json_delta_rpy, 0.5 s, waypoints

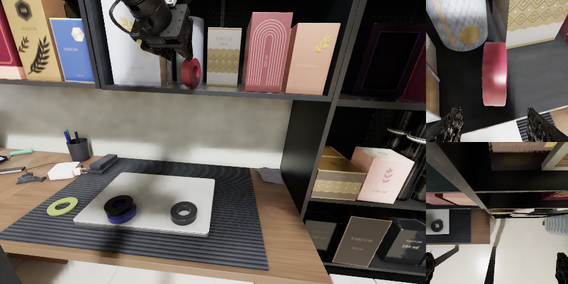R 274 -279 765, 50 0 -87, -3 -100 -2, 94. L 356 126 422, 81 -21 -55, -26 -97 0, 50. Camera -81 11 398, 92 7 -38, 9 -100 4

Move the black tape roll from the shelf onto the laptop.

{"right": {"position": {"x": -0.3, "y": 2.0, "z": -2.0}, "rotation": {"roll": 0.0, "pitch": -0.3, "yaw": 0.5}}, "left": {"position": {"x": 27.3, "y": -6.6, "z": -14.8}, "rotation": {"roll": -0.2, "pitch": 0.1, "yaw": 0.2}, "grip": 0.52}}
